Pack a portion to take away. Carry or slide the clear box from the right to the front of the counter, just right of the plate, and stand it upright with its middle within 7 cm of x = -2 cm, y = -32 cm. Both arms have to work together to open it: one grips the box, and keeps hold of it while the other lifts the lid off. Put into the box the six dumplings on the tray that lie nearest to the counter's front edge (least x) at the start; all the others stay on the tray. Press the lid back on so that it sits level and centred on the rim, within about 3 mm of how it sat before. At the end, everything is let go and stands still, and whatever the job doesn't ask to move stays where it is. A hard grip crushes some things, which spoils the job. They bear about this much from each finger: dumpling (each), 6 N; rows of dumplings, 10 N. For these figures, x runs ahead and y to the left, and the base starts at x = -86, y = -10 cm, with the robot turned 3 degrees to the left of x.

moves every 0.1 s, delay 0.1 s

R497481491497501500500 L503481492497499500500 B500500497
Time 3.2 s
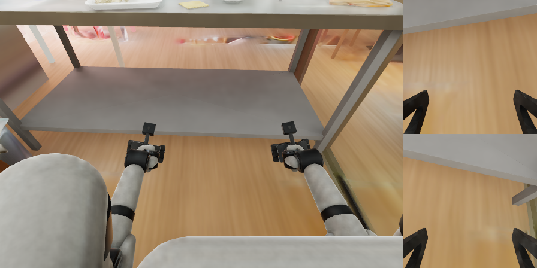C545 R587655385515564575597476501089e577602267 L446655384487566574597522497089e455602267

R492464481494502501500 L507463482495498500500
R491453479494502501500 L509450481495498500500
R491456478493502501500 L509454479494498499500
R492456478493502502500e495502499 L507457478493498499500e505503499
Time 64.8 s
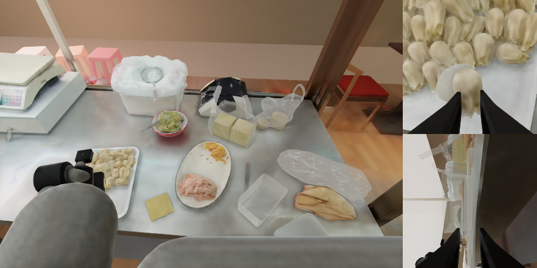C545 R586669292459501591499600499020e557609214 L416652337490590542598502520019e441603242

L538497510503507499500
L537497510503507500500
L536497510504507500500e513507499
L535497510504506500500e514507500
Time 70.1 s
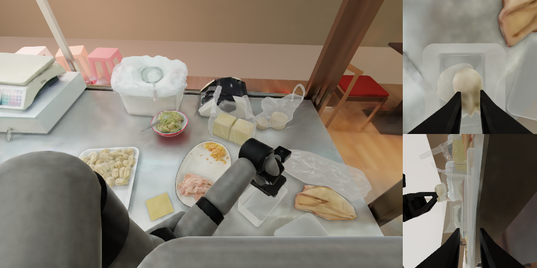C545 R586669292459501591499600499020e557609214 L557648333540590516566484426019e482603272

L503499500
hold
hold
hold
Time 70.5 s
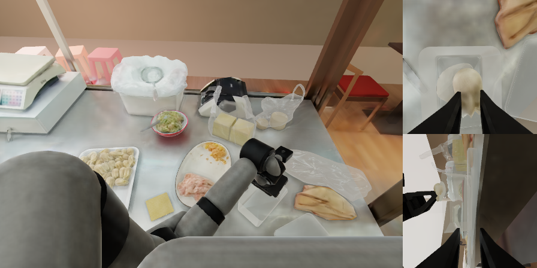C545 R586669292459501591499600499020e557609214 L558648332541590516565483426019e483603272

hold
L506510504500499500500
L511522507500497500500
L507517505
L503514502
L500518501
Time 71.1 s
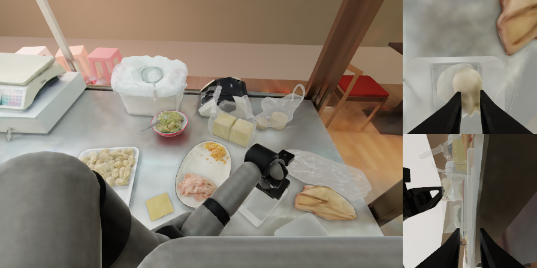C545 R586669292459501591499600499020e557609214 L561654334541590517566483427019e485602273

L498518500
L498515499
L499513500
L498513499
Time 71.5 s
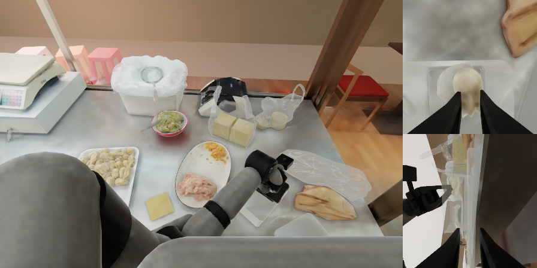C545 R586669292459501591499600499020e557609214 L562661334541590517566484427019e486603272

L498510499
L499508500
L499508500
L499508500
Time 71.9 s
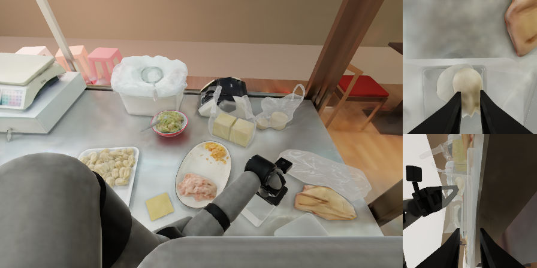C545 R586669292459501591499600499020e557609214 L562664333541590517566484427019e486603272

L499508501
L498507501
L497504501500499500514
L497501501500499500514
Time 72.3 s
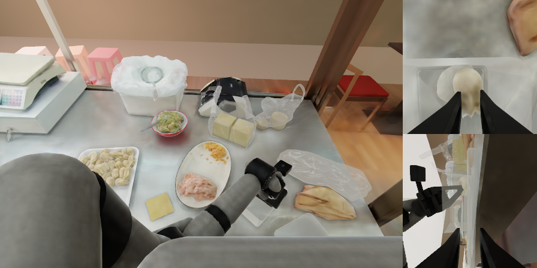C545 R586669292459501591499600499020e557609214 L563666333541590517566484427021e486603272

L497501501500499500509
L498501501
L498501501
L498500501
